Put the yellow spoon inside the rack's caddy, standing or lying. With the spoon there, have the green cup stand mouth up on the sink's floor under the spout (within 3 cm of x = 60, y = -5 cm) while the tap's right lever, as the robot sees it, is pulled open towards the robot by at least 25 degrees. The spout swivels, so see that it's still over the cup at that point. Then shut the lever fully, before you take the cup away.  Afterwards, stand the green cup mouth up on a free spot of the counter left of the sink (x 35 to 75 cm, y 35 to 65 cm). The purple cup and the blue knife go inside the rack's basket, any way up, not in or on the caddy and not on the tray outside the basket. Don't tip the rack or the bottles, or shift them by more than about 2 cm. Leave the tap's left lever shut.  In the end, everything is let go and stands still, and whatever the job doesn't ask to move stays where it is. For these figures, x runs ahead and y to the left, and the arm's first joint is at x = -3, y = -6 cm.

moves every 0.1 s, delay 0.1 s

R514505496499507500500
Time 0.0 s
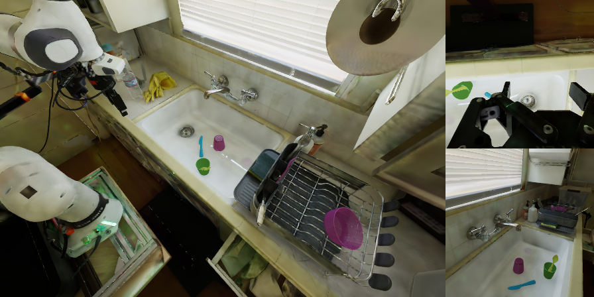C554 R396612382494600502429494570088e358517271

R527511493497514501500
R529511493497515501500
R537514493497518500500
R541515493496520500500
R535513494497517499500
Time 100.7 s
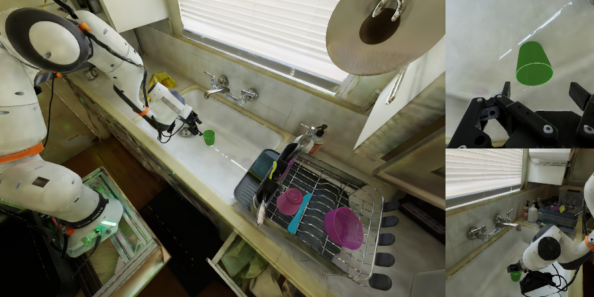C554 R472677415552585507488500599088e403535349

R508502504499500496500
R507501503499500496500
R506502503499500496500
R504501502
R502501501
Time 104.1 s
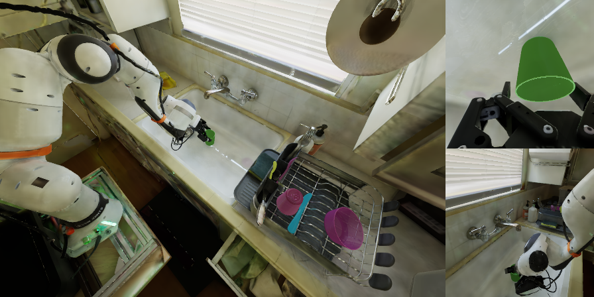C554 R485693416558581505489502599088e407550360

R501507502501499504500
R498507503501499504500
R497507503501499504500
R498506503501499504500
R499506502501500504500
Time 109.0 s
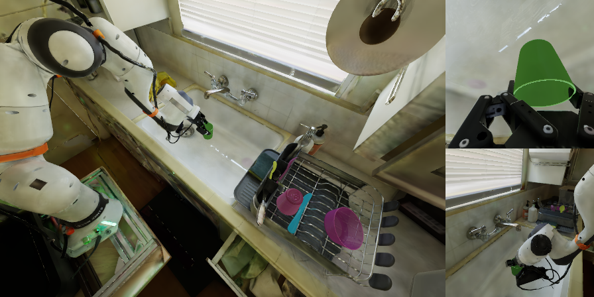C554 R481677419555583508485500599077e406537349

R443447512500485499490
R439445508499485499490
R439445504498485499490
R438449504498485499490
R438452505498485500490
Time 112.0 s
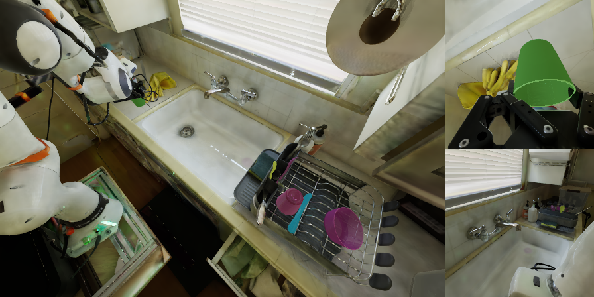C554 R375640450483585551407503464077e406522328

R468505515501481504490
R474508514501484503490
R479511512501486503490
R483510510501490502490
R487513508501494502490
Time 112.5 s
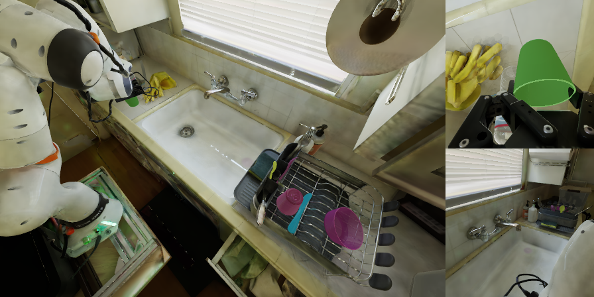C554 R365643452471584546416501445077e416529333

R491514507501496502490
R493515507
R495512507
R497511508
R497510508
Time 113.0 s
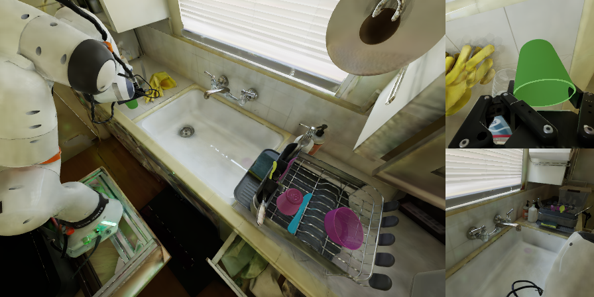C554 R363647452469584544418500443077e418533335

R498511508
R497511508
R497509508
R496506508
R497504508503501501490
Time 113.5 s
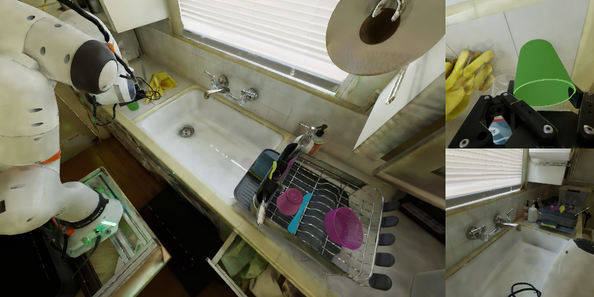C554 R364650452469585544418500442077e418534337

R497502508503501501490
R497502508
R497502507502501501514
R498502507502501501512
R498502505502501501512
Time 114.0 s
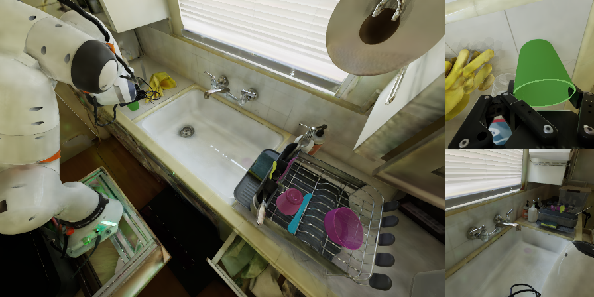C554 R363650453469584545418501442083e418534338

R498501504501501501505
R498500502
R499499502
hold
hold
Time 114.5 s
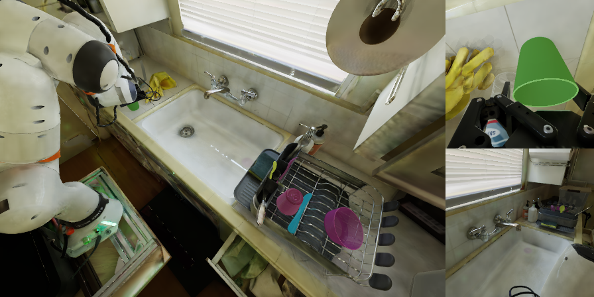C554 R363650454469583546418501443089e418535339

hold
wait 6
R505487492
R510475485
R523467475
R536467466
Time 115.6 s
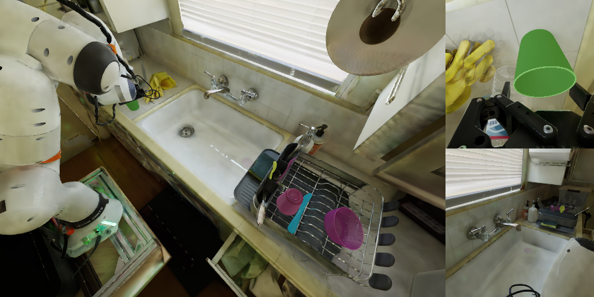C554 R363644454467581548417500444089e420534334

R540477465498499497500
R536488468497499497500
R526496472497498497500
R517500477497498498500
R511500481497497499500
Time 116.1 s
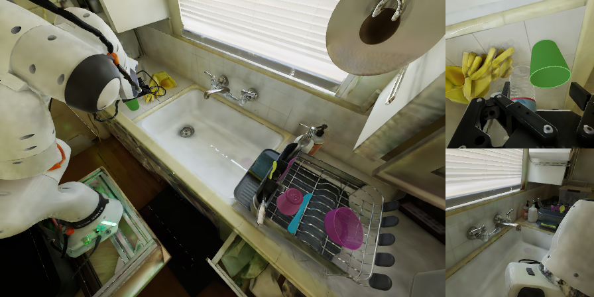C554 R377636446469582549417501445089e427531321

R508501483497497499500
R508501485497497499500
R507501486497498500500
R507501486498498500500
R507501486498498500500
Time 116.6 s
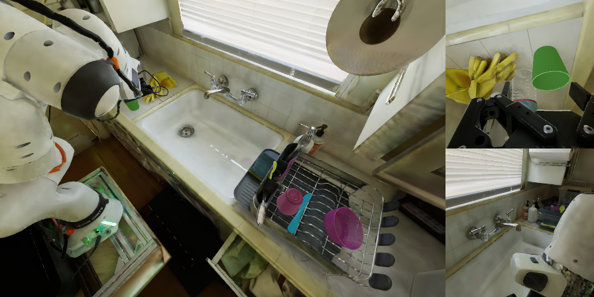C554 R380635444470582548417502445089e429531317

R505502487498497500500
R503502489497497499500
R500503490497497499500
R499503491497497500500
R500503491498498500500
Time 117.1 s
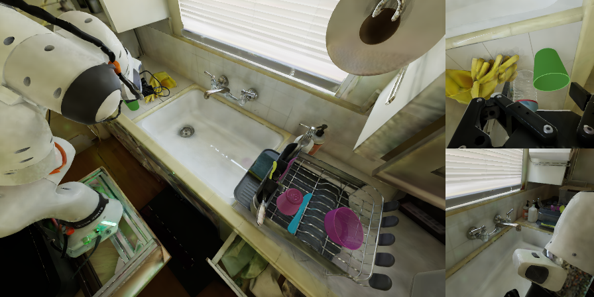C554 R381635443469582548417501444089e430531315

R500503492498498500500
R500502493
R500502494
R500501497
hold
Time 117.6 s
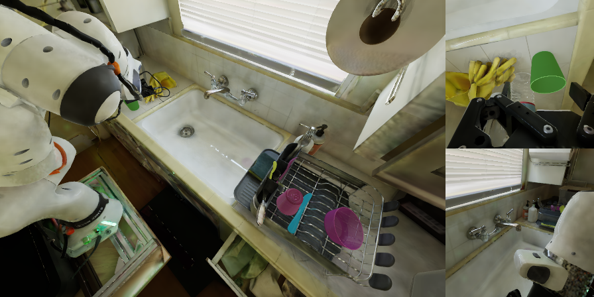C554 R381635441468583546418500443089e430531314

hold
hold
hold
hold
hold
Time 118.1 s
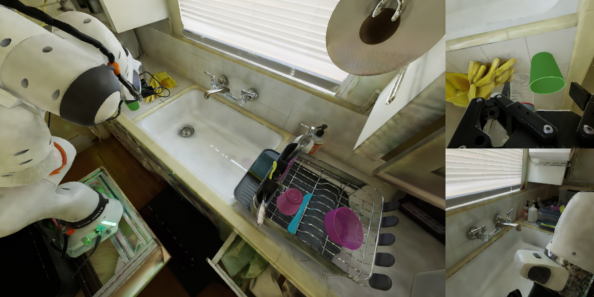C554 R381635441468583546418500443089e430531314

hold
hold
hold
hold
hold
